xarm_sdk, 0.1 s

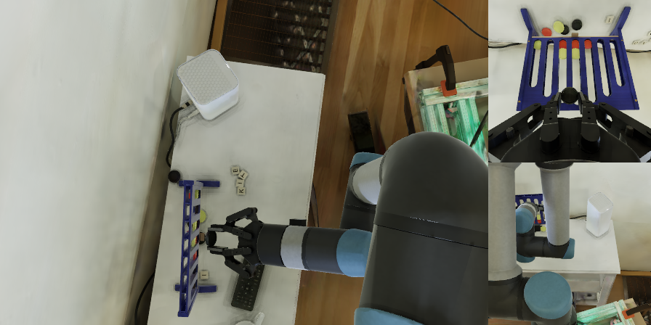R 507 -23 230, 84 -18 -51, 21 98 0, 29. Camera 440 -107 1088, -1 -6 -100, -98 18 0
arm.set_servo_cartesian([507.4, -22.8, 229.7, 179.8, 59.6, 167.5])
arm.set_gripper_position(287)

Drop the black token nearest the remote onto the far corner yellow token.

arm.set_servo_cartesian([513.1, -36.2, 276.1, 179.9, 76.6, 167.6])
arm.set_gripper_position(3)
